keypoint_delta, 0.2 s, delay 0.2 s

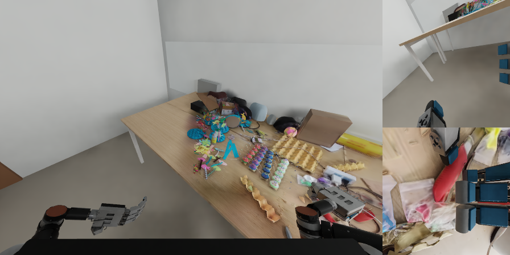R 701 712 281, 5 99 -16, -96 10 28, 0, tips -99 -67 135, -93 -102 130, -48 -84 83, -24 -99 79. L -432 822 333, -28 37 88, 96 5 28, 144, tips -104 36 147, -157 205 127, -127 221 126, -95 235 127. Base. Camera 729, 0 58 81, 100 0 0

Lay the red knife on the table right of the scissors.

R500495499t500501500m500501498r500501498 L500500500500500500500500499t500500500
